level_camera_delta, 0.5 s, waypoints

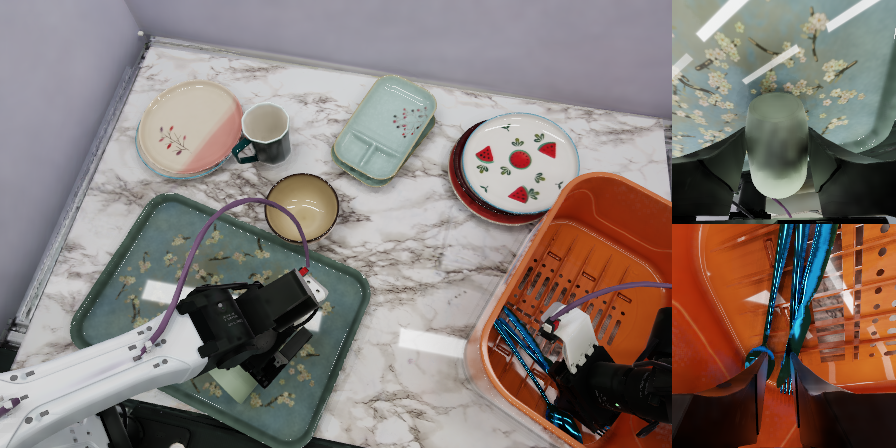R 336 691 -4, -30 94 17, 75 13 65, 26. L -130 712 60, 9 99 10, 74 0 -67, 66. Camera 751, -1 93 36, 100 1 0

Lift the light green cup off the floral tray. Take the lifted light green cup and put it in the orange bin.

R493424512506514510501 L498460500496495500459
